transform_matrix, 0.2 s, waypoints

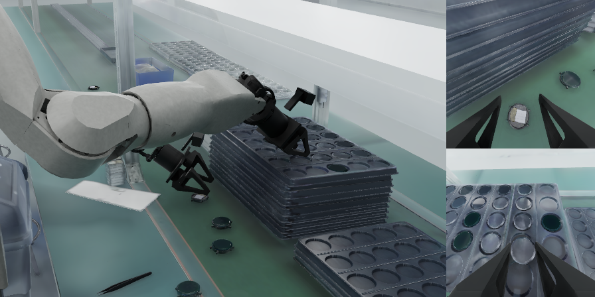R 723 -210 177, 70 10 -71, 8 -99 -7, 43. L 564 -42 45, 71 -40 -58, -52 -85 -5, 67. Camera 106 -1238 635, 36 86 -36, 92 -39 0
right matrix: 0.709 0.076 0.701 0.723 0.006 -0.995 0.101 -0.210 0.705 -0.068 -0.706 0.177; gripper: 0.043
left matrix: 0.474 -0.524 0.708 0.564 -0.336 -0.851 -0.404 -0.042 0.814 -0.046 -0.579 0.045; gripper: 0.067

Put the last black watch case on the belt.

right matrix: 0.709 0.082 0.701 0.712 0.011 -0.994 0.105 -0.204 0.705 -0.066 -0.706 0.177; gripper: 0.037
left matrix: 0.480 -0.527 0.701 0.554 -0.340 -0.849 -0.405 -0.035 0.809 -0.044 -0.586 0.048; gripper: 0.068
